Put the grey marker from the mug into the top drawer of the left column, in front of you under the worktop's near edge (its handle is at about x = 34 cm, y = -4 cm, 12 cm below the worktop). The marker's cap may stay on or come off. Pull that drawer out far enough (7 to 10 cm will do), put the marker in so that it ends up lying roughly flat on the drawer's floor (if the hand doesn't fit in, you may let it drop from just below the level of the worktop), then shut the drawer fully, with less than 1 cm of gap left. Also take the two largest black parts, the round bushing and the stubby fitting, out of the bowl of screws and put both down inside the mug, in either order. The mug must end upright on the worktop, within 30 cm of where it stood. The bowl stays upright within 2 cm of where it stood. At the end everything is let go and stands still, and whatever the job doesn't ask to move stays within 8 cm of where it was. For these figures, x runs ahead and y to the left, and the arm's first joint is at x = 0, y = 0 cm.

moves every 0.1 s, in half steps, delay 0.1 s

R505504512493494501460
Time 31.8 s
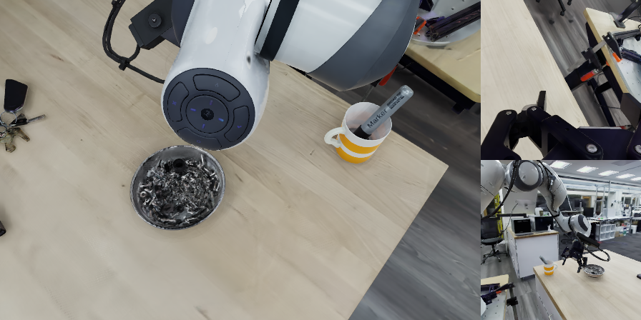C563 R501604360507557582584453526087e546495387

R511506522488488502460
R520510546477478503460
R526506566470470504460
R533500584463464505460
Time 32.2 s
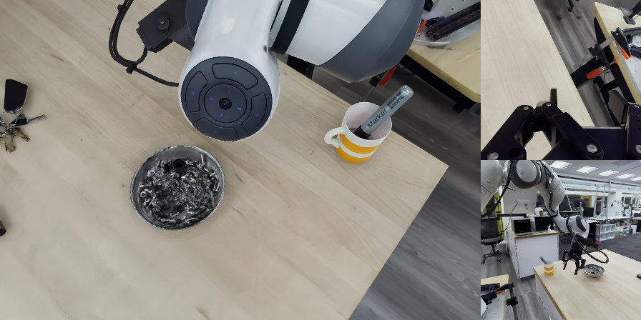C563 R502608361502562578583455533059e548492390

R538494596460462505470
R543492602458460506479
R544494604458460506490
R547496604459460507500
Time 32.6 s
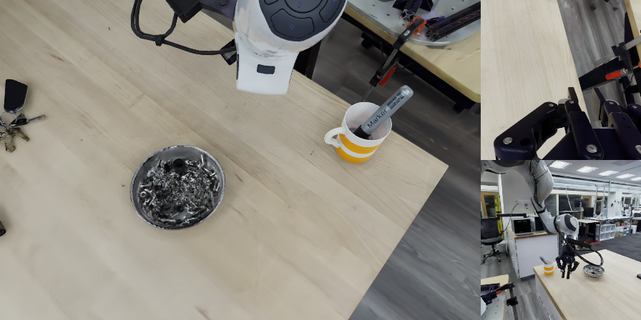C563 R505611368490574566578464551024e554479401

R547500601459460507500
R546504597459460507500
R545510592458460509500
R541518588460464512500
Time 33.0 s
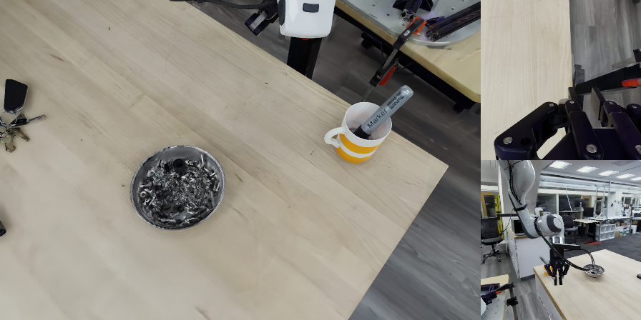C563 R510615382475586544565481573023e566467417

R540526581460470515500
R540540568461478516500
R539552556464482516500
R532564539469490515500
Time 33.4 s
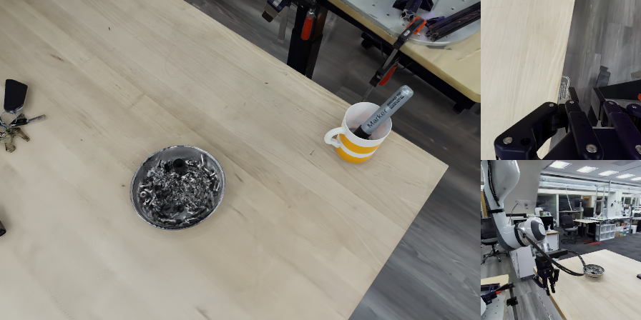C563 R514619391464590525553498585023e571464427

R524574527470496517500e426526460
R518590516473500517500e408540438
R515600509474502516500e397552425
R504606502476504518500e389564415
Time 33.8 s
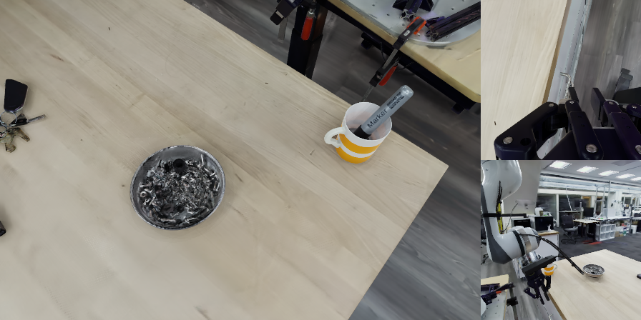C563 R518628398453588510547516587023e564466424

R500608490476504518500
R498606481476502518500
R496600480476502515500
R498578481482502510500
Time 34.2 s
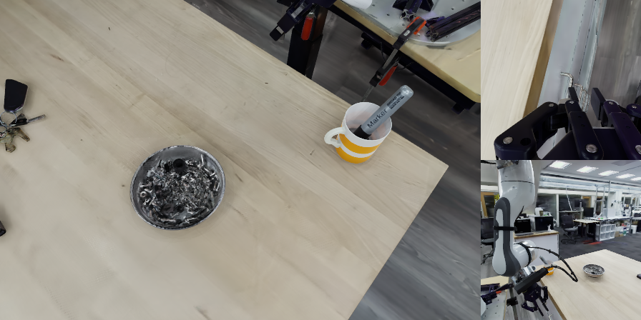C563 R519642399444583501545530584023e551474414

R498566481484502508500
R493556482484500508500
R493548482484500508500
R496542485487500506500
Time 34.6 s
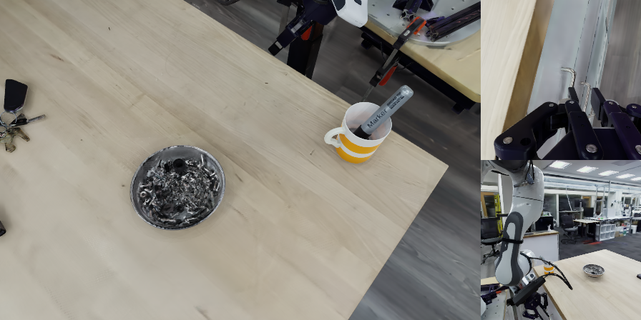C563 R518650398441580496544536582023e542483407

R497536487488500505500
R497530487488500505500
R497526487488500505500
R498524488491500505500
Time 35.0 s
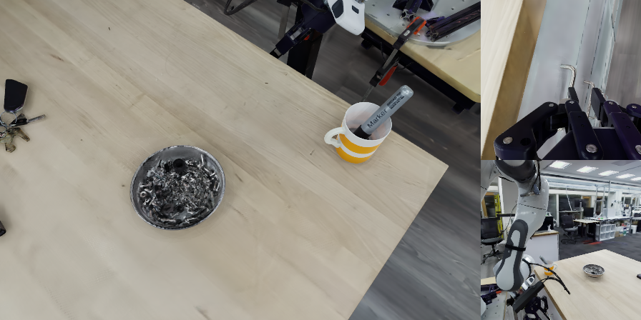C563 R518655398439579493543541580023e537489404

R498524488491500505500e485530479
R498522488491500505500
R498516488493498504500
R498510491494498502500
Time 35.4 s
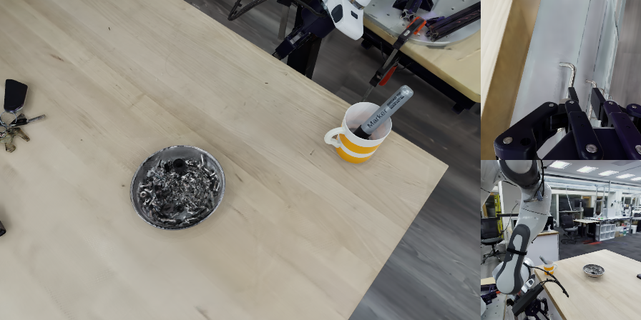C563 R518658397437577491543544579023e534492402

R496504493494498502500
R493502495494500502500
R495500497
R495500497
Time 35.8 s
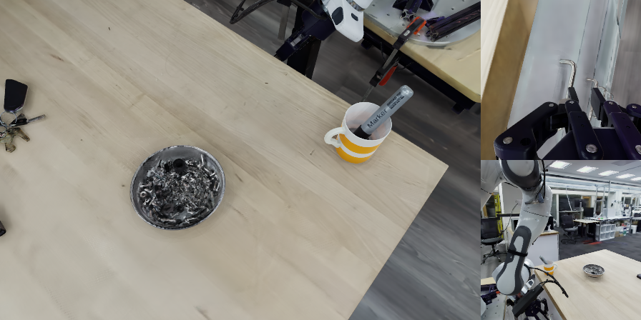C563 R518659396437577490542545579023e534494401

R496500498
hold
hold
hold
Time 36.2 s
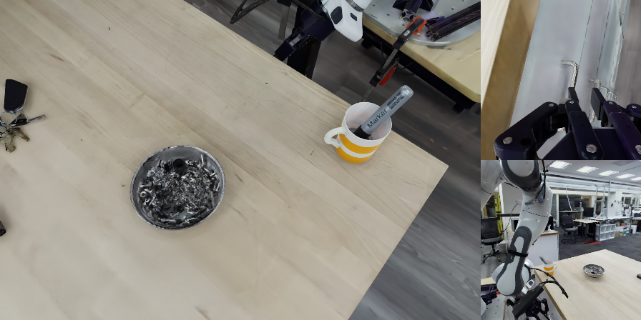C563 R517659396437576489542547578023e534494401

hold
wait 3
R489510496
R478518492
R464534488
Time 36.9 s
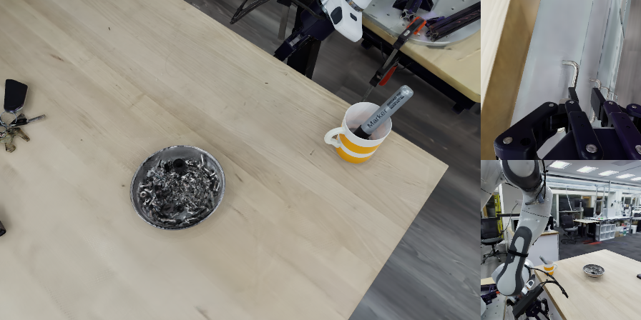C563 R517660396436576488542547578023e533495400

R456548487
R460550489
R468550493
R485538497502500496492
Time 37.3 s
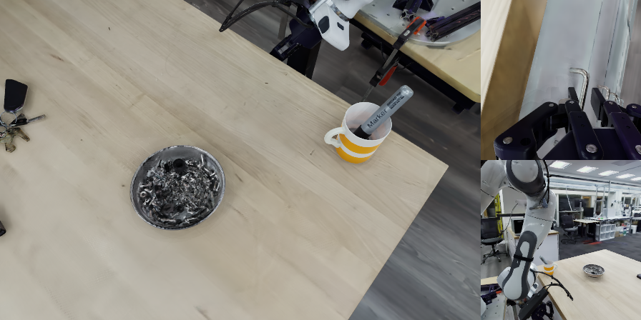C563 R511664394435575487541548577023e531499399

R494524499502500496492e492520491
R498514501502500496493e499508493
R500506500
R512504508503500495500
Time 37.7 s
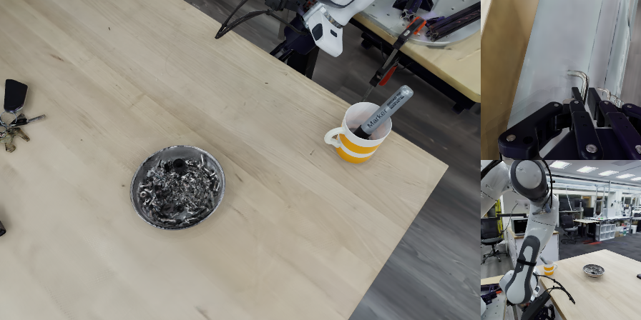C563 R509667394435575488541548578015e529502398

R524504519505500493500
R536502538508500491500
R549502553510502490500
R550502555510502490500
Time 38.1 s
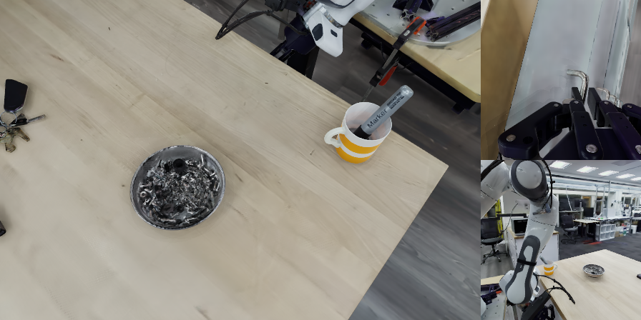C563 R509667394436575488541547578015e529502397

R556502562511502488500
R556502562511502488500
R554502559511502488500
R550502555510502490500e509498492
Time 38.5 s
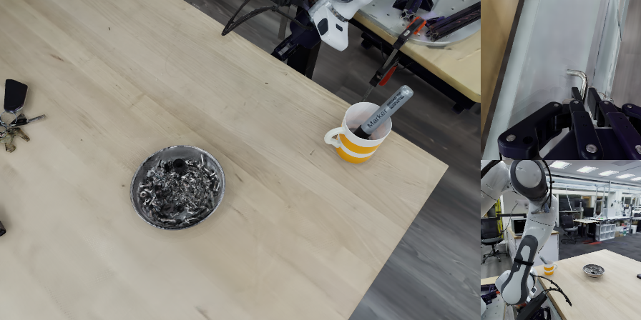C563 R513667399437577490542544579015e530502397

R542502545508502491500e510498490
R537502539506500492500
R535502536506502492500
R534502535506502492500
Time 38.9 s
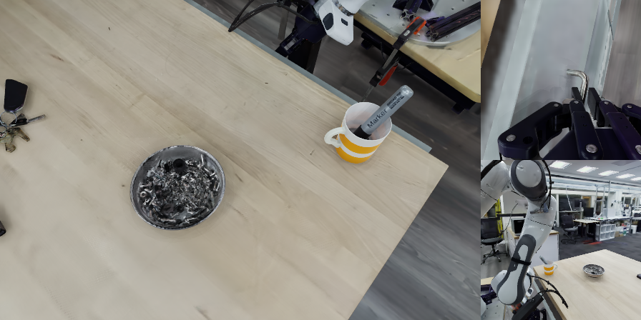C563 R517667403439578492542542580015e531502396

R534502535506502492500
R535502536506502492500
R532502533506502492500
R530502530505502493500e506498492
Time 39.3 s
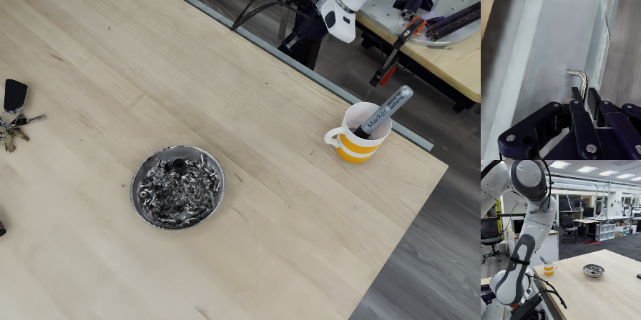C563 R518668405439579493543541581015e531502396

R526502525505502493500e506500492
R523502522505502493500
R522502521505502493500
R522502521505502493500
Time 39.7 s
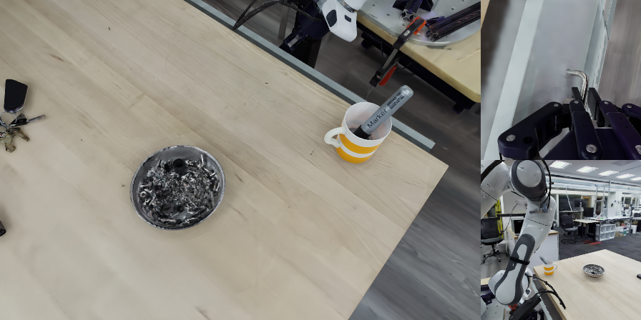C563 R519667405439579493543540581015e532502395

R522502521505502493500
R520502518503502495500
R516502513503502495500
R510502510
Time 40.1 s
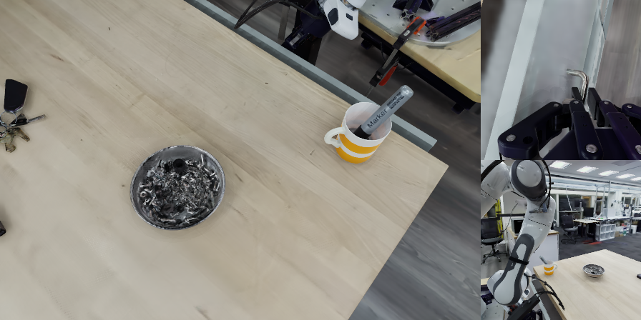C563 R520668407440580494543539581015e532502395

R508502506
R507502505
R505502503
R505502503
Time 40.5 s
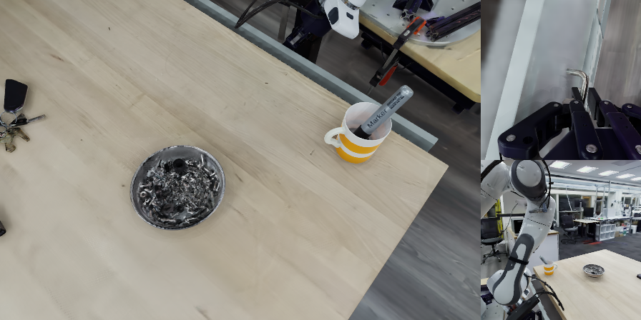C563 R521668408441581494544538581015e532502395

R505502503
R505502503
R505502503
R505502503
R505502503
R505502503
R505502503
R505502503
R509488508500500497508
R514476514500500497508
R517436517503500495506
R514396514504498492500
R508356506508496488500
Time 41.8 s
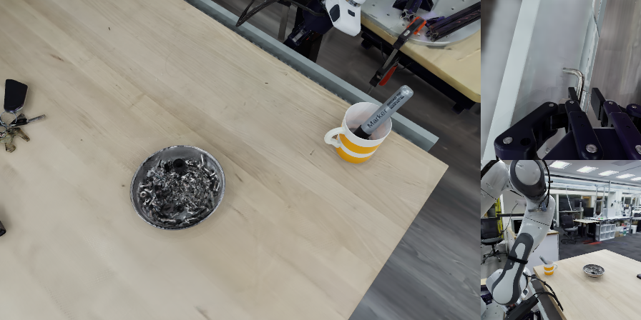C563 R522667409443582495545536581023e532501395

R495324494511494485500
R482352484506494495500
R478346461507488496500
R485348447511484494500
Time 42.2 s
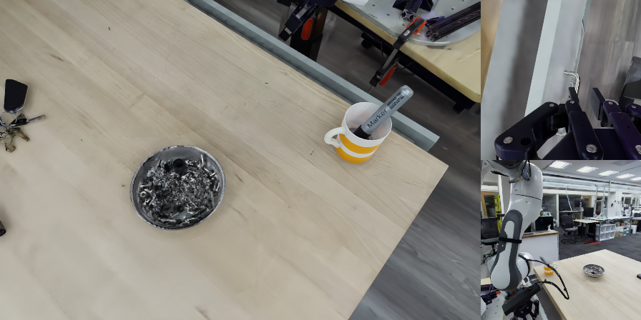C563 R526652411453588500549526583023e543482406

R493348423517474489540
R494346399515468487540
R494382417509472492539e617440611
R502386408511466488530e618452605
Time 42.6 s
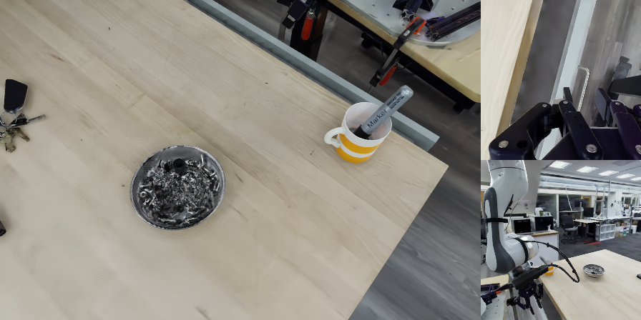C563 R526635404460592505545515588035e559468420

R506386397514460486520
R508384387519456485510e623470599
R515380376520452483500e614478595
R515400399517458486500e595484580
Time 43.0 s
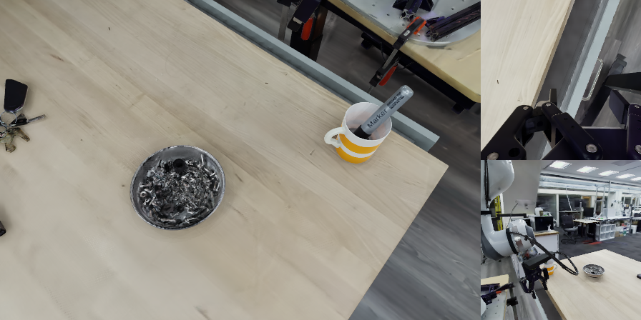C563 R527622391467594505534507594065e572463430

R521406405518458488500e578490573
R528412415517460486500e561492564
R531420418514462489500
R527428423512464493500
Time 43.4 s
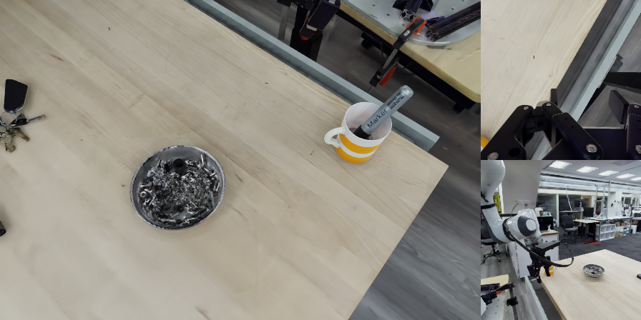C563 R530612377473596506519499598064e580462436

R524440428511468494500
R524448431509470495500
R527454429507472496500
R530456426506472498500
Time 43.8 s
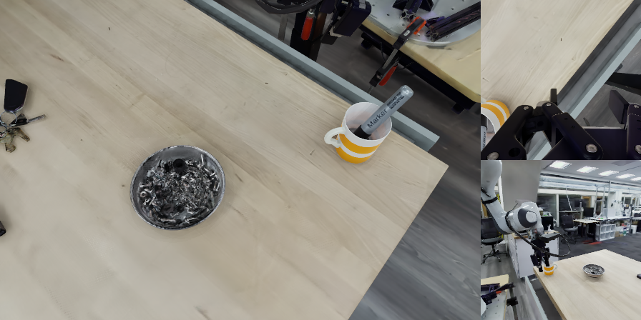C563 R535606367475597505506496600064e583461439

R534460425506472498500
R539466424504472499500
R541470424503474500500
R541476424503474500500
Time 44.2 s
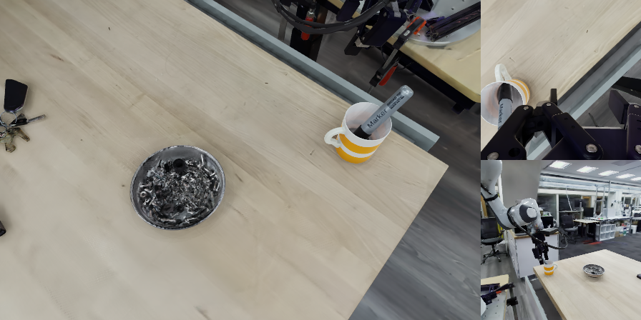C563 R541601355475597501491497600064e583461438

R544478425503474500500
R543480423502474499500
R543480420502474499500
R542480422502474499500
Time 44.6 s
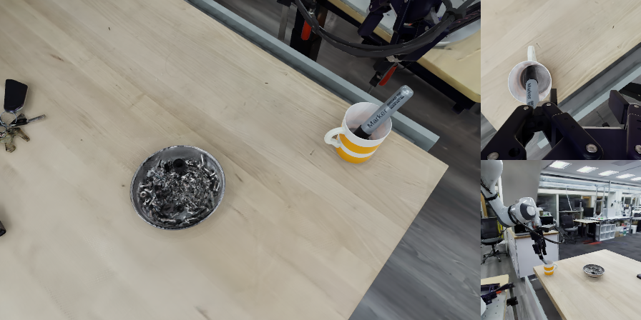C563 R547599346475597497481498598064e584462436

R530484439502480499500
R527486444502482499500
R523488453502484499500
R522488454502486499500
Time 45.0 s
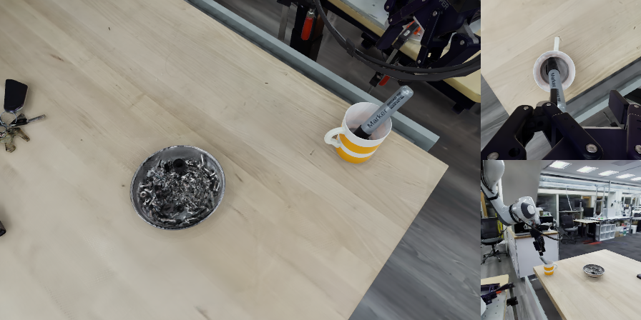C563 R553597338475597494472499596064e584462432

R521488457502486499500
R518488462502488499500
R516490466502490499500
R513490469502490499500
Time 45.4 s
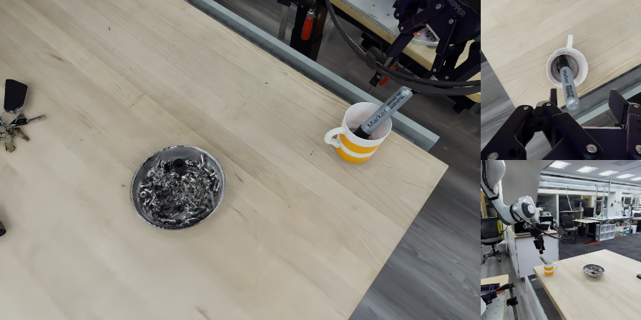C563 R556596333475596492467499594064e584462430

R513490469502490499500
R513490469502490499500
R514490470500490497500
R511492475500492497500
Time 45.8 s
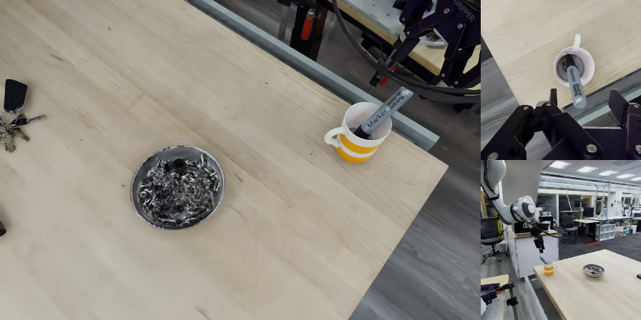C563 R557596331475596491464500593064e584462429

R508492478500494497500
R506492482
R504492483
R504492483
R504492483
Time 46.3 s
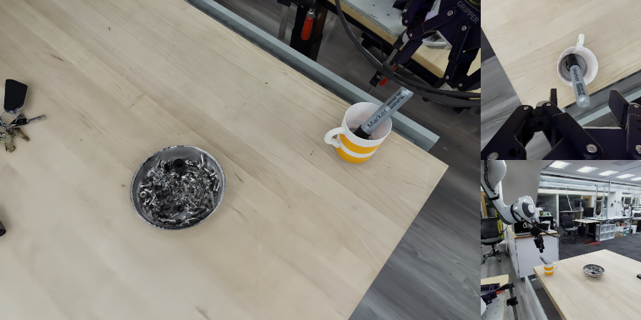C563 R558595330475596490463500593064e584462428

R504494486
R501496492
hold
R494500502
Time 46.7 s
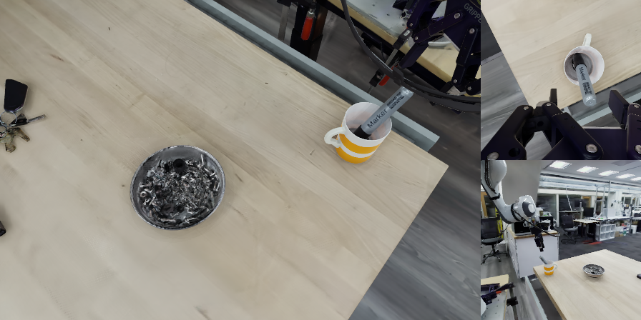C563 R559595327476597489461501592064e584462428

R494500505
R494500505
R497498505
R498498504
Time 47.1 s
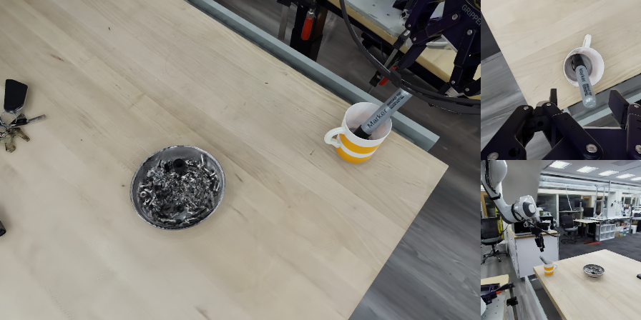C563 R559595328476597490461501592064e584462427

hold
hold
hold
R502508509500496500500
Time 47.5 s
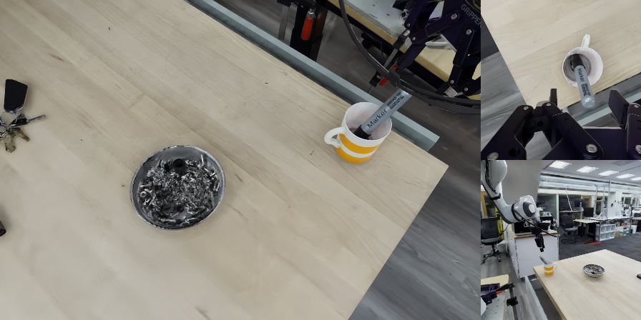C563 R559595328476597490461500592064e584462427

R506518516500492500500
R506540526500486500500
R508556532500484500500
R506552526497484500500
R503554516497488500500
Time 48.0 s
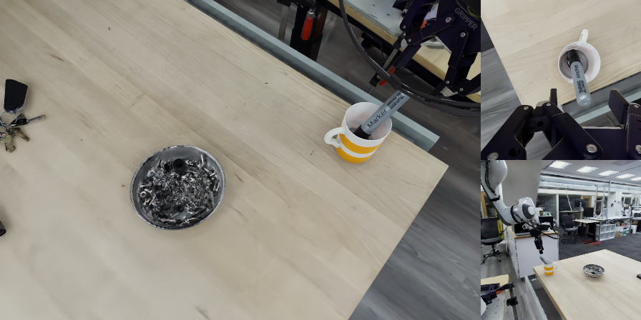C563 R559599331477597491457498590064e584463426

R499548506496492501500
R498544501496494501500
R499542498
R502536499
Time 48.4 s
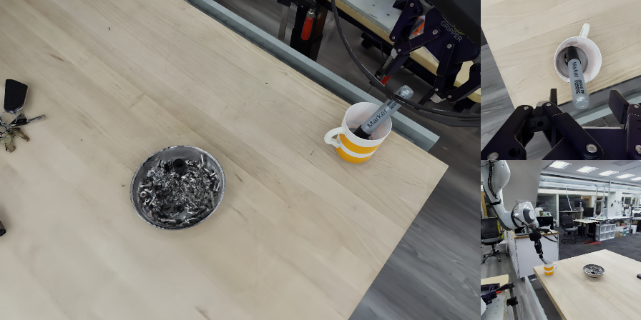C563 R559604332477597491453497588064e583463423

R500532497494502499500
R502528496494502499500
R501528494493502498500
R499526493493502498500
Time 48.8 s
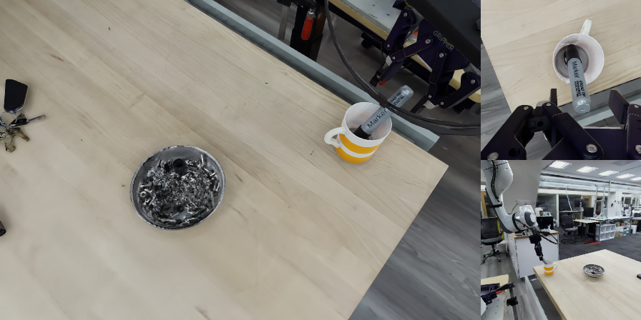C563 R559609333477597491452497588064e582464419

R499522493494502499500
R499516493494502499500
R499512493493502501500
R501508492493502501500
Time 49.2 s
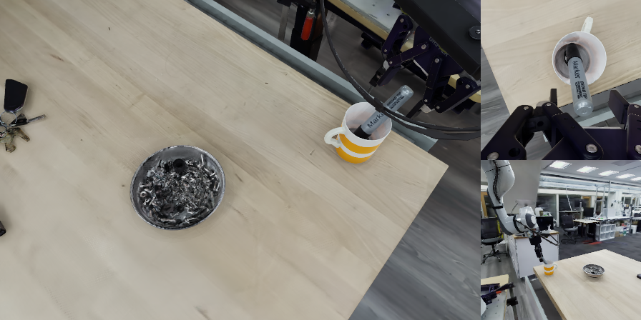C563 R559611333477597491453497588064e581465417

R499508493494502499500
R499506493494500499500
R501506494
R500504497
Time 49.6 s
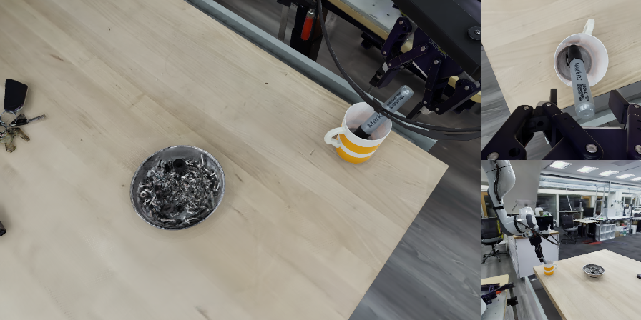C563 R558611332477597489453498588064e581465416

R504504499
R506500501
R506500501
hold
